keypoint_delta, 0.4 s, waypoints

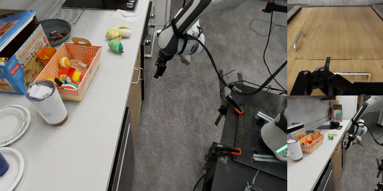R 63 687 723, -33 94 4, -11 0 -99, 88. Camera 809, 0 77 64, 100 0 0

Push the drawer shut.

R505502495501500496502500505
